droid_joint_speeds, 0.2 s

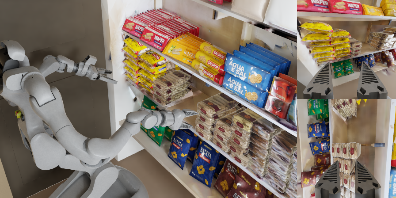R joints -76 -64 -24 -113 -28 -29 22, 447 -348 203, 90 3 -44, 44 1 90, 66. L joints 98 17 -17 -134 -10 58 -25, 329 276 189, 86 -23 -45, -26 -96 0, 119. Base. Camera -553 -1395 1308, 47 68 -56, 82 -57 0

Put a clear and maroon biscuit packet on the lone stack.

[0.00, 0.00, 0.00, 0.00, 0.00, 0.00, 0.00, 0.45, 0.00, 0.00, 0.00, 0.00, 0.00, 0.00, 0.00, 0.01, 0.045, 0.022, 0.00]
